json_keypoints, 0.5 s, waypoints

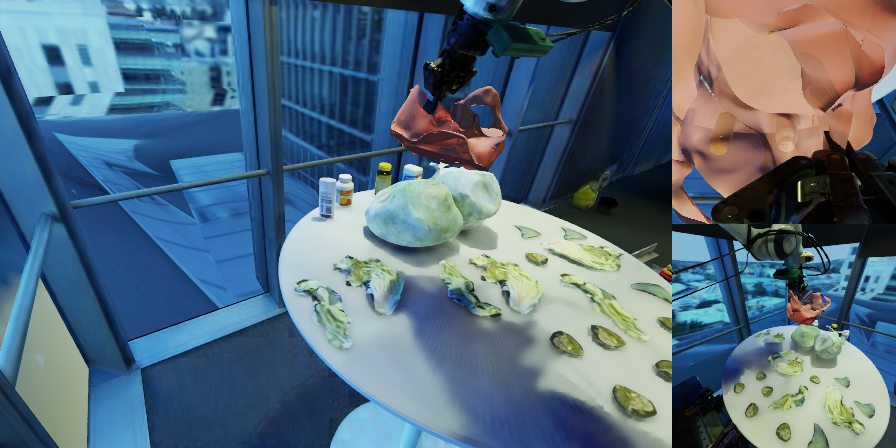R 782 41 346, 41 4 -91, -7 100 1, 3. Camera 312 557 444, 73 -48 -48, -53 -85 5
{"arm": {"points": [733.5, 36.5, 455.4, 783.3, 29.4, 345.8, 781.6, 52.3, 346.0]}}

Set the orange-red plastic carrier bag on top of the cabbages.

{"arm": {"points": [800.8, -27.5, 429.0, 849.6, -44.6, 320.3, 852.3, -24.7, 320.2]}}
